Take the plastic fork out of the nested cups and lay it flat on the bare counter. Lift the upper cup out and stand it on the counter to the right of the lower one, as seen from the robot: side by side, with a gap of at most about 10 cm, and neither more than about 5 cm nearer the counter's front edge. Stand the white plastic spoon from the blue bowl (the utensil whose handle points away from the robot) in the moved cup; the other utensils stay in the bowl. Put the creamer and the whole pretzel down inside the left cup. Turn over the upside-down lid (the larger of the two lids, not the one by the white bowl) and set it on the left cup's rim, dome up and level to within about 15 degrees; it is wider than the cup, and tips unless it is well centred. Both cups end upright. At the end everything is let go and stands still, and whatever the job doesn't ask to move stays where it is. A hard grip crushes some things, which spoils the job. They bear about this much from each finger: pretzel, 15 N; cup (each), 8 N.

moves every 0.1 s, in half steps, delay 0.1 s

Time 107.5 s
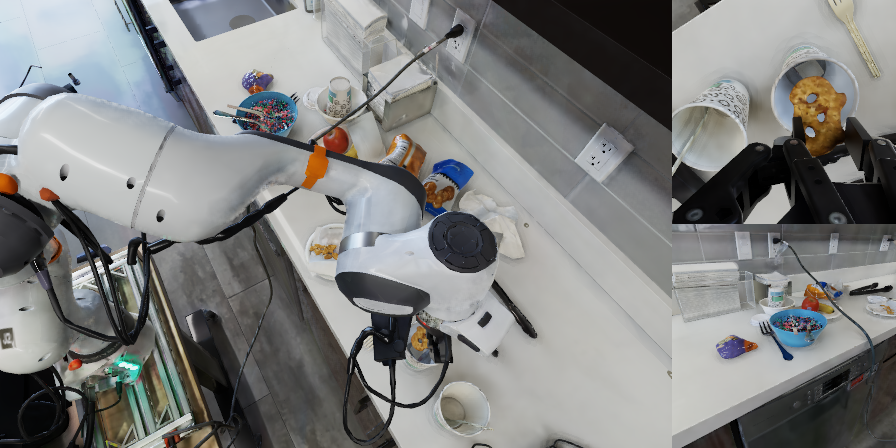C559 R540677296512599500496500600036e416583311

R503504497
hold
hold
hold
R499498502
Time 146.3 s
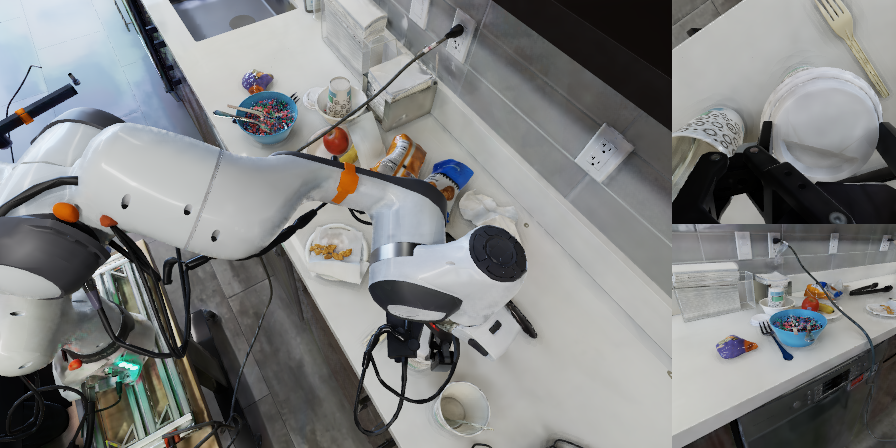C559 R540688297497600499502501600077e426590308

R505520497504498495490
R505524497504498495490
R507526498504498493490
R507524498504498493490
R504518499504498493490
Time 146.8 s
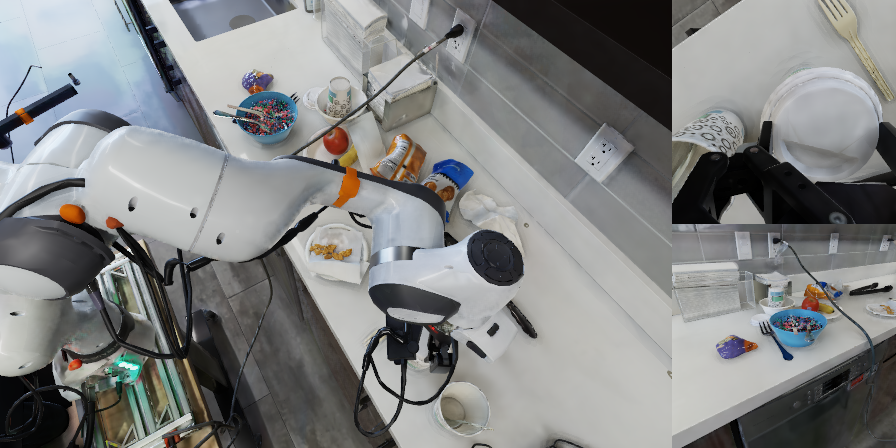C559 R541691297497600498502502600077e427590309

R504512499504498495490
R504508499504498495490
R504508499504498495490
R504508499504498495490
R504508501504498495490
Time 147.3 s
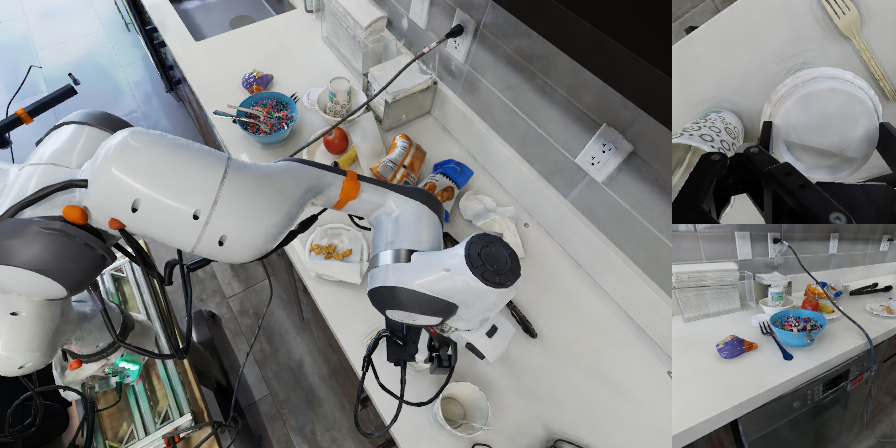C559 R541692297498600499501501600077e427591308

R501504503
R499502504
R496502505
R494502505
R494502505
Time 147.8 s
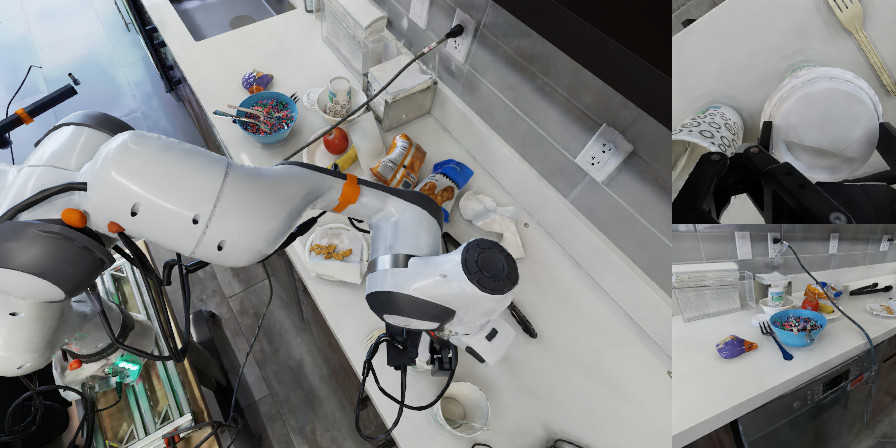C559 R542692296500600500501500600077e427590308

R494502505
R496502505
R497502503
R497502503
R496502501
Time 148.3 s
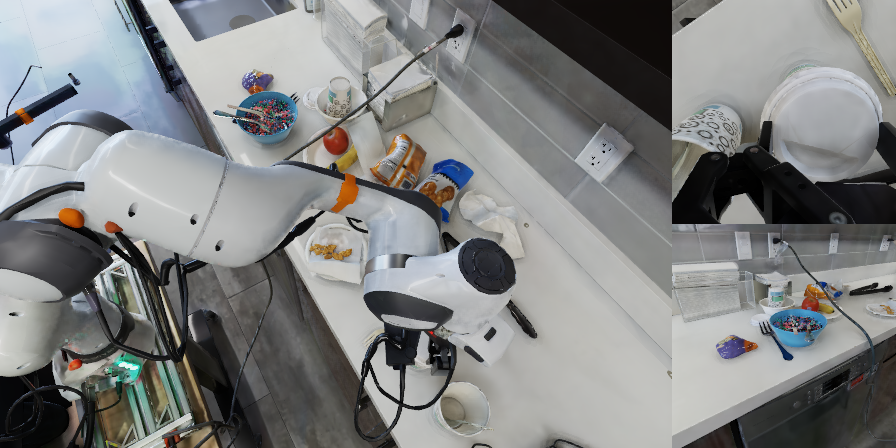C559 R542692297501600500500500600077e427590308

R496502501
R496502501501502503514
R497502501501502503511
R497502501501502503511
R501496498
R506490494
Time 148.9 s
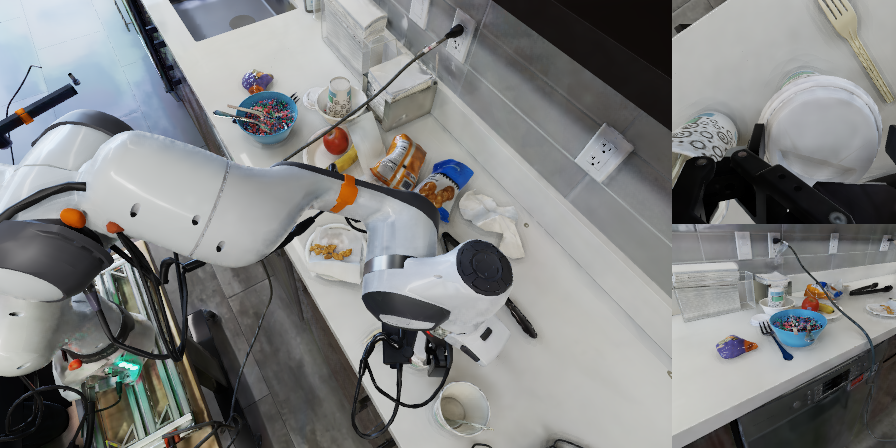C559 R540694298499600501501499600088e427590308

R508488494
R508488494
R508490496
R505492497
R501496498
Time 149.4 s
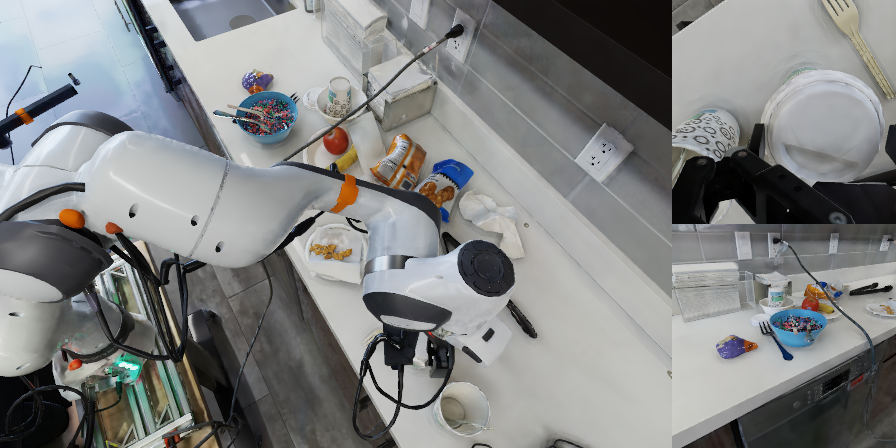C559 R541693297500600501501499600088e427590308

hold
hold
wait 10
R502480501
R502456501
R494418500
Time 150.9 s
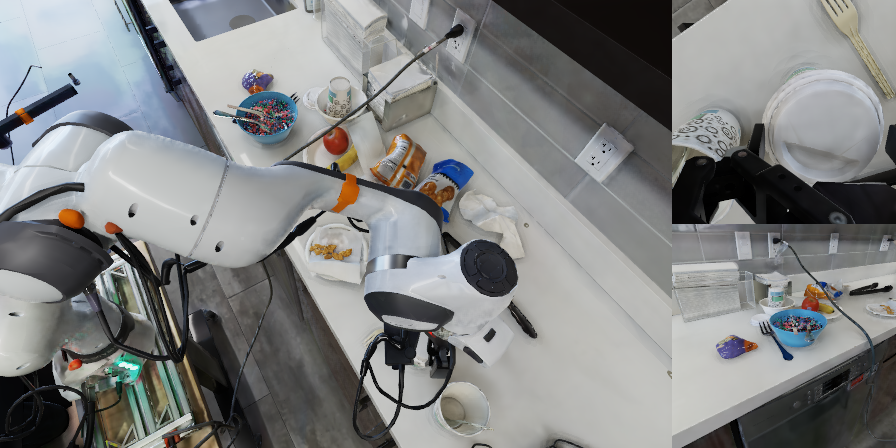C559 R541691297499600501502499600088e426589308

R485388500
R451374502
R419374504
R400392507
R389410508
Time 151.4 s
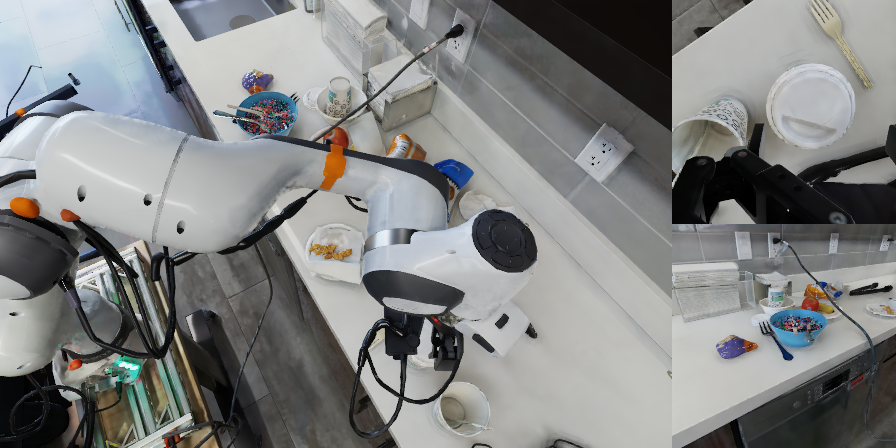C559 R537671297499600501502499600088e419585307

R401438507
R417458506
R441480503
R460494502
R472500502
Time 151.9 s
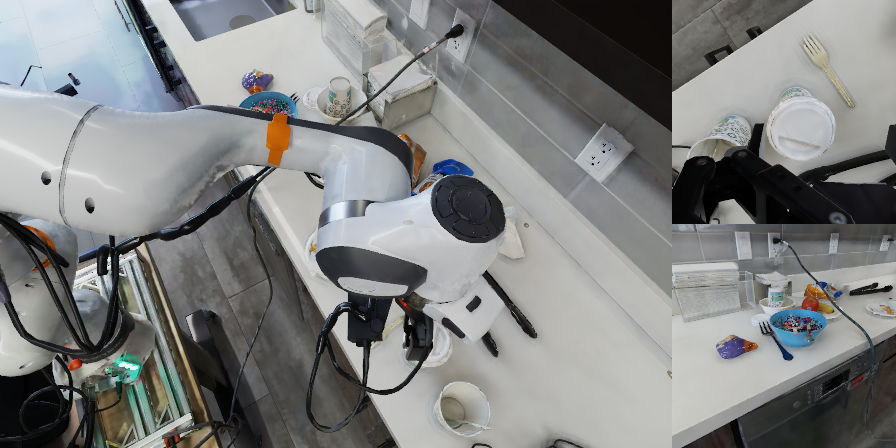C559 R526662298499600501502499600088e408579306

R479502502
R481500500
R484498499
R485496500
R492496500
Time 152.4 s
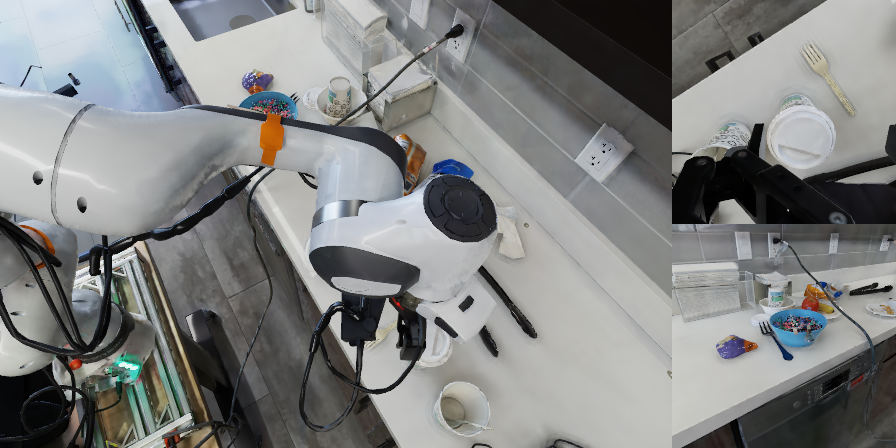C559 R523663298498600501502499600088e406578306

hold
hold
R506502500
R506504500
R506502500
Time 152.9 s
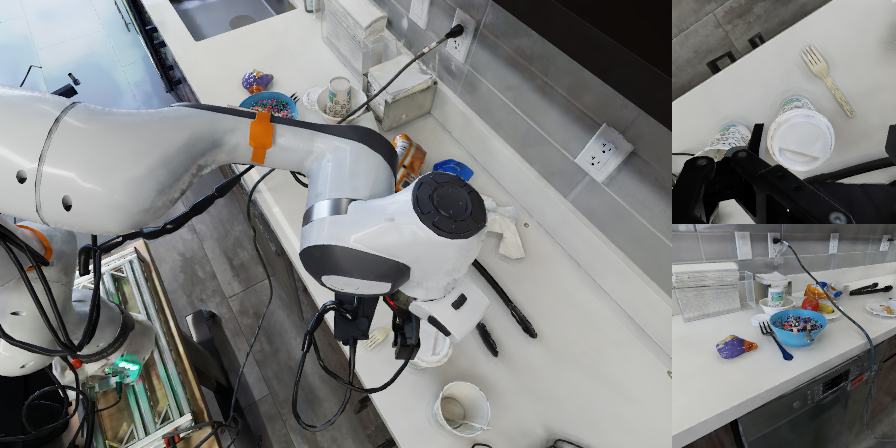C559 R523662298500600501501499600088e404577305

R504502499
R504500499
hold
hold
hold
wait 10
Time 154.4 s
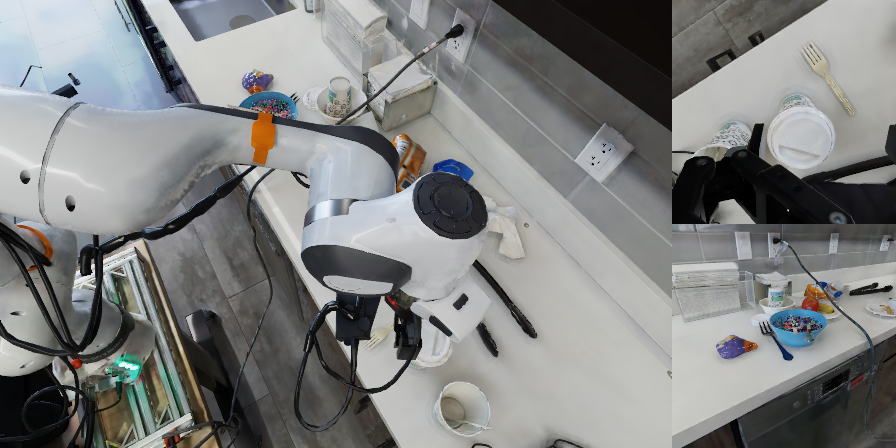C559 R523662298500600500501500600088e404577305

done
